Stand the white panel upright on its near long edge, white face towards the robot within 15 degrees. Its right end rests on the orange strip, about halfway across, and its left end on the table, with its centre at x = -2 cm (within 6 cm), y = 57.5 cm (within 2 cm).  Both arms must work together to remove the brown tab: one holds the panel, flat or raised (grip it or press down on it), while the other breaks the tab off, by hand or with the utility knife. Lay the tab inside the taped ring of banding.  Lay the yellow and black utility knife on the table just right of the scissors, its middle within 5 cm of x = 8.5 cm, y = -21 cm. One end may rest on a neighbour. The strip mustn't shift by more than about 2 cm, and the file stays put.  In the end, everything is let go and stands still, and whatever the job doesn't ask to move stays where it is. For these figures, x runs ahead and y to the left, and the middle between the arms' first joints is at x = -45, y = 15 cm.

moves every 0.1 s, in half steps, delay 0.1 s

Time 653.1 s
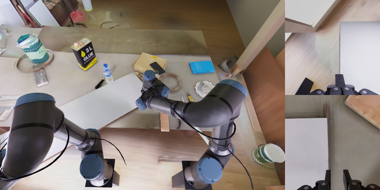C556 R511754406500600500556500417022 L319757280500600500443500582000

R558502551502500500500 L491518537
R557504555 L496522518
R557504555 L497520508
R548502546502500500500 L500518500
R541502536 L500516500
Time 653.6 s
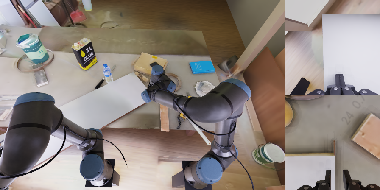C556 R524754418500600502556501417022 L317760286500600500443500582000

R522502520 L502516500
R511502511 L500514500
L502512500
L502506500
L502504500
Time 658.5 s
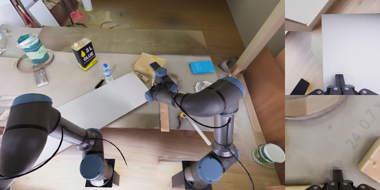C556 R531765424500600502552502415002 L317762286500600500443500582000

R503500492500544502498
R503500492500546502498
R503500492500546500498 L502502500
R503500492500546500498 L504502500
R501500492500546500498 L504504500
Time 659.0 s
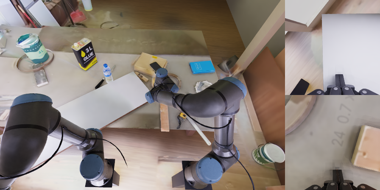C556 R532765423500600502520502402002 L317762286500600500443500582000

R503500494500540502498 L504504500
R502500496500534502498 L504504500
R510498501500520502498 L504504500
R517498508500508500498 L504504500
R513498507 L504504500
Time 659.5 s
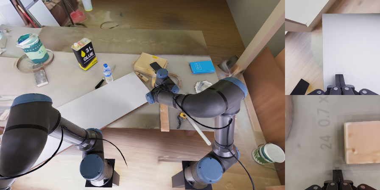C556 R533765423500600502494502400002 L317762286499600500443500582000

R506498504 L504504500
L504504500
L504504500
L504504500
L504504500
L504504500
L504504500
L504504500
L504504500
L504504500
L504504500
L504504500
R512480503 L504498500
R524462504 L504494500
R549430516 L504488500
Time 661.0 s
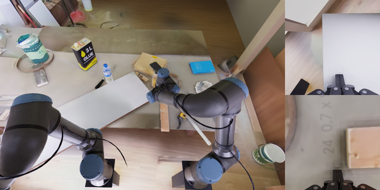C556 R535763423500600502494502400002 L317762286500600500443500582000

R562414525504500500498 L502486500
R575428565510498501498 L504474496
R576454593516498499498 L503462492
R576482621520496500498 L514468473
R572494623520496498498 L524484458
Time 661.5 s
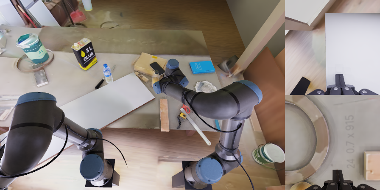C556 R550750436500600509495509401002 L318757285500600500443500582000

R568506622520494500498 L530504450
R566512618520496500498 L530510454
R547536582514496499498 L519526471
R528560549508498499498 L509534489
R509570515 L500542500
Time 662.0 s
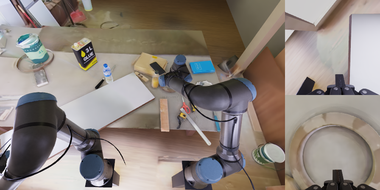C556 R563753460500597523498523403002 L323759277500600500443500582000

R506564504 L502538502
R502546498 L500524500
R502534500 L500510500
R502516500
R502508500
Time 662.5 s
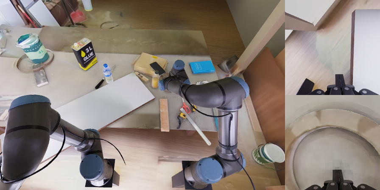C556 R564764461500597524499524403002 L323764277500600500443500582000

hold
hold
R502500500500500500528
R500498500500500500528
R500498500500500500528
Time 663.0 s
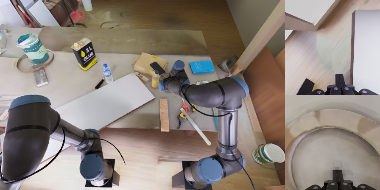C556 R564765461500597524499524403008 L323764277500600500443500582000

R500500500500500500516
hold
hold
hold
hold
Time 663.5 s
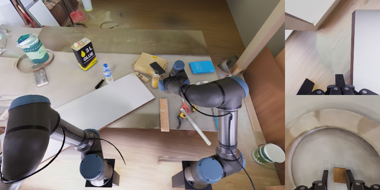C556 R564765461500597524499524403030 L323764277500600500443500582000

R500476496
R499452490
R494410479500498500470
R488390471500498500470
R472374457500492500470
R458376446500488500486
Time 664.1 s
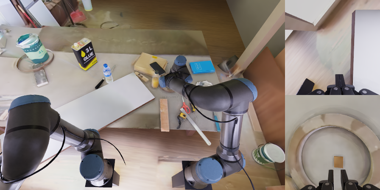C556 R563749457500597524500524403007 L323764277500600500443500582000

R432384446500482500500
R418392453502482500500
R390414472502480500500
R377430487502482500500
R363458508502480500500
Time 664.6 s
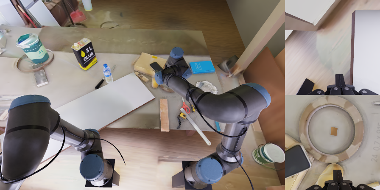C556 R545725448497597525513525404000 L323764277500600500443500582000

R360478516502480500500
R361506534502480500500
R364520542502480500500
R369538553502480500500
R371542555502480500500
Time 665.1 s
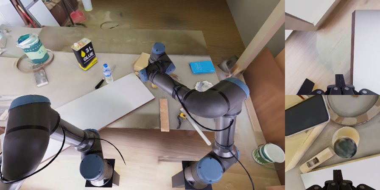C556 R514722454492596526527527408000 L323764277500600500443500582000

R376554562502482500500
R380558564502482500500
R388566567502480500500
R392568569502480500500
R394572571502482502500
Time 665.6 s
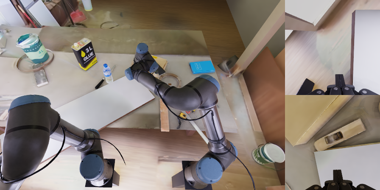C556 R487734469488596526541529413000 L323764277500600500443500582000

R392574571502482502500
R400570566502484500500
R409564558500484500500
R434548543500488500500
R451536530500490500500
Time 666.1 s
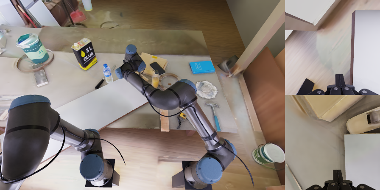C556 R465749485483595526551531420000 L323764277500600500443500582000

R477518512
R490510505
R500504498
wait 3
R500520496
R503536494 L500500502
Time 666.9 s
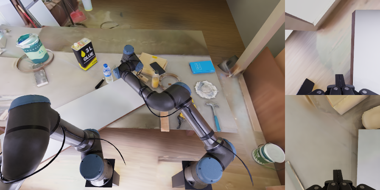C556 R460752487483595525554531421000 L323764277500600500443500582000

R503550494 L498500502
R502546496
R502540496
R502540496 L500500500500502500500
R507524491498502500500 L494500503
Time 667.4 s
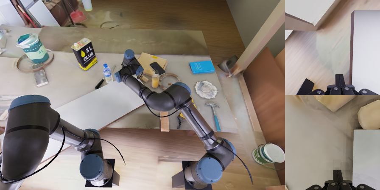C556 R461762486483595525554531422000 L323764277500600500443500582000

R511512487496504498500 L489500509
R518502481494506496500 L483500511500504500500
R522496482494506496500 L483500511500506500500
R530498473490508495500 L475500514500510500500
R539498465488510495500 L468500519500510500500
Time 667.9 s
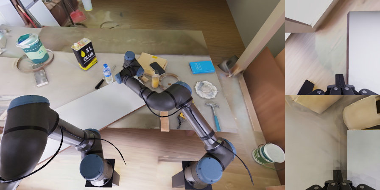C556 R464765483486596523552527419000 L320764279500600500446500584000

R548496460487512493500 L457500528500512500500
R550496458487514493500 L455500534500514500500
R552496456487514493500 L452500540500516500500
R552498456487516493500 L452500540500516500500
R550498454487514493500 L452500542500514500500
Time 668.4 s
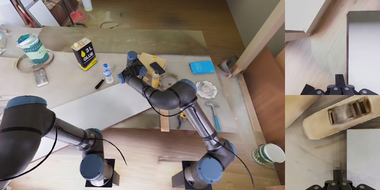C556 R475765473493599513545515412000 L311764286500600500455500589000

R548498454485516493500 L454500544500514500500
R546496452484514495500 L456502544500514500500
R544496452484514495500 L458502543500514500500
R540498449488514497500 L460502541500514500500
R541498447492514497500 L461500539500514500500
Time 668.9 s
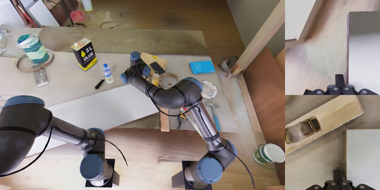C556 R485765463499600502535502406000 L301765295500600500465501594000

R539498445496514498500 L463500537502514500500
R537496445498514500500 L465500535502514500500
R533496445500514500500 L467500535502514500500
R531496442500512500500 L467500535500514500500
R529496442500512500500 L469500533500512500500
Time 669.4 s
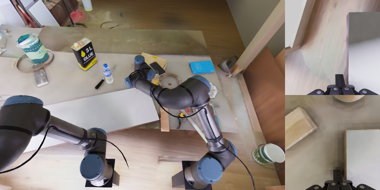C556 R494765450500600500524500403000 L293765303500600500475500597000

R529498442500512500500 L469500533500512500500
R527498442500512500500 L471500532500512500500
R525498440500512500500 L471500532500512500500
R525496440500512500500 L475502532500512500500
R523496440500512500500 L475502532500512500500
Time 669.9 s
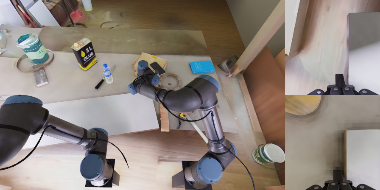C556 R501765437500600499515499401000 L286764309500600500484500599000

R521496440500512500500 L477502532500512500500
R521498440502512500500 L475500530500512500500
R521498438502510500500 L478500528502512500500
R519498437500510500500 L478500528502512500500
R517498443500510500500 L482500527500510500500
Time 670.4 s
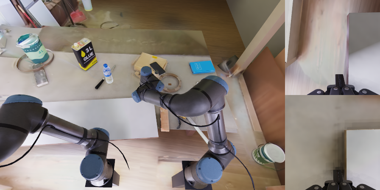C556 R506764423501600500506500400000 L281765316500600500494500600000

R512498449500510502500 L484500525500510500500
R509498463500506502500 L490502517500508500500
R506498472500504500500 L493502511
R503498486 L495502508
R501498492 L498500504
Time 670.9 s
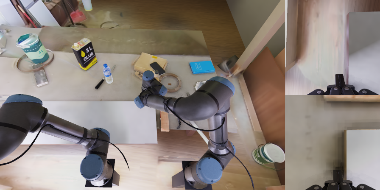C556 R509764414500600500500500400000 L278765320500600500499500600000

hold
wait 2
R498476502 L500476500
R500452504 L500452498
R501420490 L504412504498502502540
R504404474 L507392513496502504540
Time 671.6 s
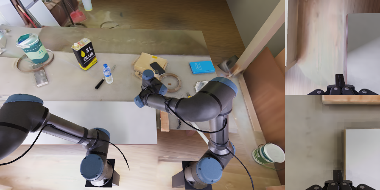C556 R509759413501600500500500400000 L278760320501600500500500600001

R507432424504500500500 L523416560483504509540
R512472385506500501500 L538454600475504512537
R514502357506500501500 L549486631469506513524
R514500359506500501500 L549488629469504513511
R512502359506500501500 L549490631469504513500
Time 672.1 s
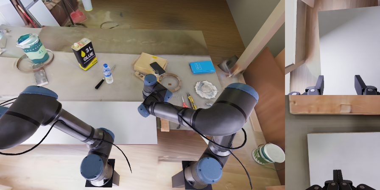C556 R511749392500600503500503400000 L285746338493599484503516599052

R514502359506500501500 L551494631469504513500
R514502359506500501500 L549494633471506514500
R514500359506500501500 L549494633471506514500
R512500359506500501500 L549494633469506513500
R512500361506500501500 L549494631469504513500
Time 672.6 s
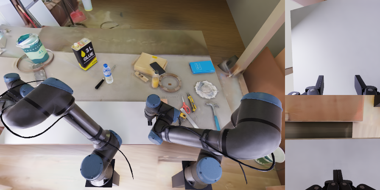C556 R514750359500600507500507400000 L297745368482591462504539592052

R514502363506500501500 L549494631469504515500
R514504363506500501500 L549492631471506516500
R511522397 L549492631469506513500
R506540428504500500500 L549492633469506513500
R502550472 L541516606469504511500
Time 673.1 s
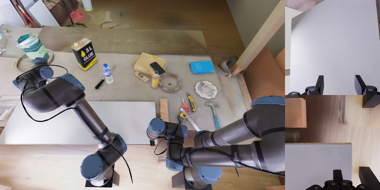C556 R517752330500599511500511401000 L308743399471576442502561579052

R501546488 L531540579469504509500
R500528502 L515560531474502504500
R502512500 L505564506480500502500
L501558488486500501500
L499550492488500501500
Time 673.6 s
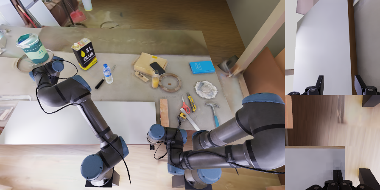C556 R517759327500599512500512401000 L313753410466561428500576565052

L498528496492500499500
L498514498
hold
hold
hold
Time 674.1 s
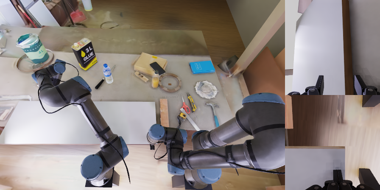C556 R517759327500599512500512401000 L313757410466558426500579561052

R502508502
R502516504
R502518504
R500514500
R502512498
R502514496
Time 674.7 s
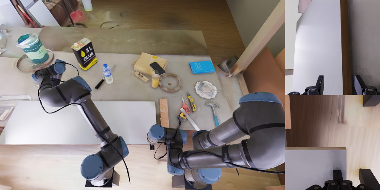C556 R517761328499599512500512401000 L313758410467558426500579561052

R502514496
R502516496
R502510496
R502506498
hold
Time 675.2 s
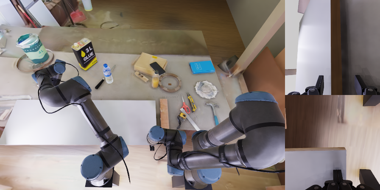C556 R517764327499599512500512401000 L313758410467558426500579561052

hold
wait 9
R502502498 L501500490496500502500
R502504498 L500500480490500501500
R502504498 L501498470486500501500
R502504498 L499498470486500499500
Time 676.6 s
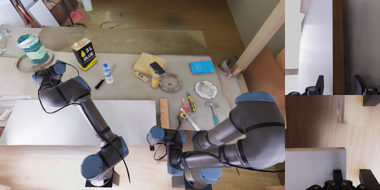C556 R517764327499599512500512401000 L313758407466555424500581558052

L499498468486500501500
L499498468486500501500
L500500472486500501500
L500500476488500499500
L499500486494500499460
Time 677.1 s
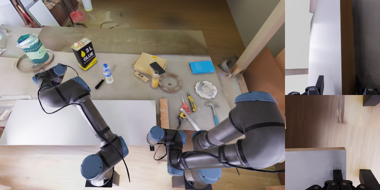C556 R517764327499599512500512401000 L314758400467546418500587549052

L499498494498500500460
L498498500500500500460
L498494502500500500465
L498496502500500502465
L498496502502500502465
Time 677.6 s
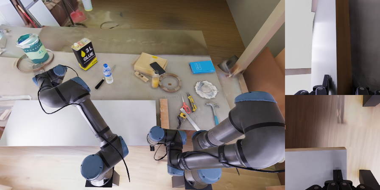C556 R518764327500599512500512401000 L314758399467545417500588547034

L498496502
L498496502
L500496502
L500496502
L500496502
L500496502
L500496502
L500496502
L500496502
L500496502
L500496502
L500496502
L500496502
L500496502
L500496502
L500496502
L500496502
R500474500 L500496502
R500450500 L500496502
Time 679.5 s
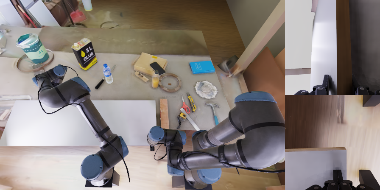C556 R518764327500599512500512401000 L313758399467545417499588548035

R496406502 L500496502
R496384504 L500496502
R475382536488502505540 L500496502
R458402569473504508540 L500496502
R439444607461506511540 L500496502
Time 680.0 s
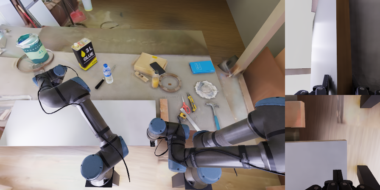C556 R515743330499600508500508400007 L313758399467545417499588548035

R432470619457506512539 L500496502
R429490626455506512526 L500496502
R427488626455506512514 L500496502
R427488626455506512500 L500496502
R427488626455508514500 L500496502
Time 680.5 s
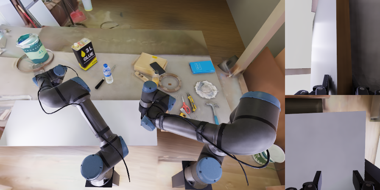C556 R500737357489596474496473404052 L313758399467545417499588548035

R427488626455508514500 L500496502
R429488626455506514500 L500496502
R427488628455506512500 L500496502
R429488628455506512500 L500496502
R427488628455506512500 L500496502
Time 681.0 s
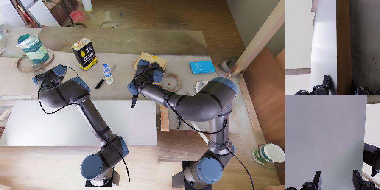C556 R483734386478579442496440420052 L313758399467545417499588548035

R429488626455506514500 L500496502
R429496622457506514500 L500496502
R434506617459506513500 L500496502
R457510577473504508500 L500496502
R477544534486504505500 L500496502
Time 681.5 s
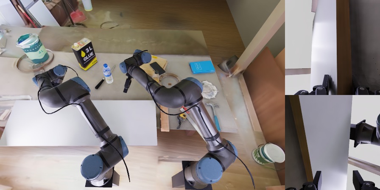C556 R467732413468552421500417445052 L313758399467545417499588548035

R492576503494502501500 L500496502
R494584497 L500496502
R499564494 L500496502
R501532494 L500496502
R500510498 L500496502
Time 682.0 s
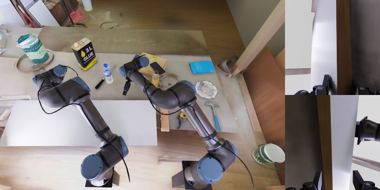C556 R465747414467548419500414449052 L313758399467545417499588548035

R500496502 L500496502
R500496502 L500496502
R500496502 L500496502
R500496502 L500496502
L500496502
L500496502
L500496502
L500496502
L500496502
L500496502
L500496502
R502514482498500500500 L500496502
R501530466494500499500 L500496502
R500540450494500499500 L500496502
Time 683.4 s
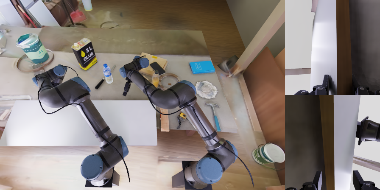C556 R465748413467547418500413450052 L313758399467545417499588548035

R498540450494500501500 L500496502
R500534450 L500496502
R498528454 L500496502
R498522458 L500496502
R499520460 L500496502
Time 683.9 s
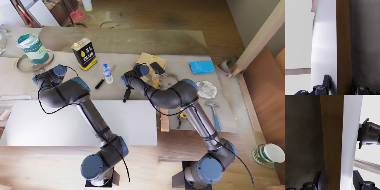C556 R465756402466544417501412453052 L313758399467545417499588548035

R500514474500500500460 L500496502
R499506488500500500460 L500496502
R498500498500500500460 L500496502
R498500498500500498464 L500496502
R498502498500500498464 L500496502
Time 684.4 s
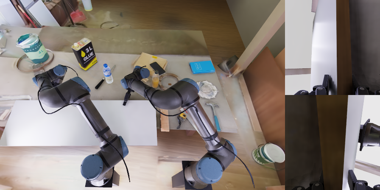C556 R465758398466545417501412452037 L313758399467545417499588548035

R498502498500500500464 L500496502
L500496502
L500496502
L500496502
L500496502
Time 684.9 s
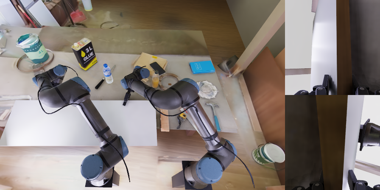C556 R465758398466545417500412452037 L313758399467545417499588548035

L500496502
L500496502
L500496502
L500496502
L500496502
L500496502
L500496502
L500496502
L500496502
L500496502
L500496502
L500496502
L500496502
R498498500 L500494502
R498494500 L500490502498502500490
R498492498 L500488500
R498490498498500500490 L500486500
R498492498 L500488500
R500492498 L500488500
R500494498 L500490500
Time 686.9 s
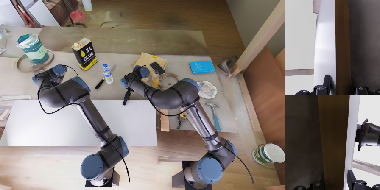C556 R465756398466544417500412453035 L313756399466544417500588547033

R498492498 L500488500498500500490
R498492498 L500488500
R500494498498500498490 L500490500
R500494500 L500492500
R500494500 L500490498
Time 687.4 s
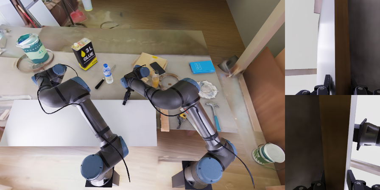C556 R465754397466544417500411454033 L313755398466543416500589546031

R500494500 L500490498498500500490
R498494498 L500490498
R498492498498500500490 L500488498
R500496498 L500492498
R500494498 L500490498
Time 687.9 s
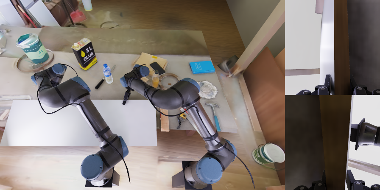C556 R465753397467543416500411454031 L313753398466543416500589545029

R500496500 L500492500
R500494498 L500490500
R500494498 L500490498498500500490
R500492498498500500490 L500488498
R500492498 L500490498
